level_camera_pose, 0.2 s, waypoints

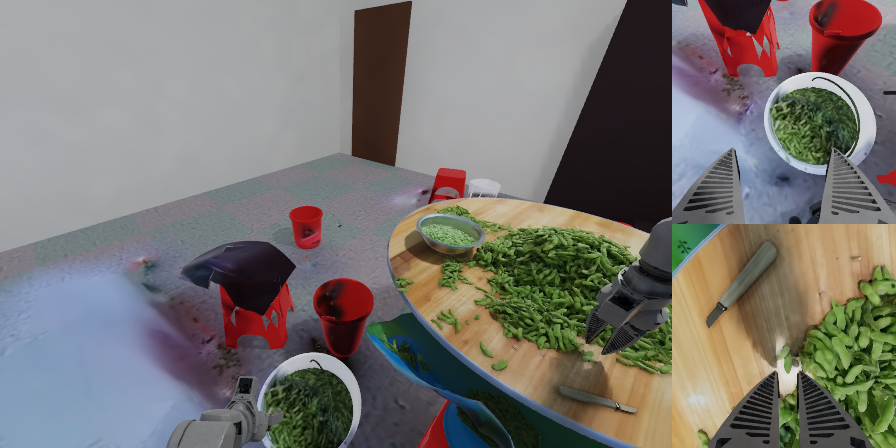R 630 584 421, 7 99 7, -43 -3 90, 24. L -226 847 390, -4 87 50, 100 4 0, 118. Base. Camera 624, 0 50 87, 100 1 0
R658646355507599507457497590024 L444712347496587550600504500118 B500500500

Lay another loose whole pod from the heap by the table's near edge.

R658647355506599508458495591024 L444712347496586550600504500118
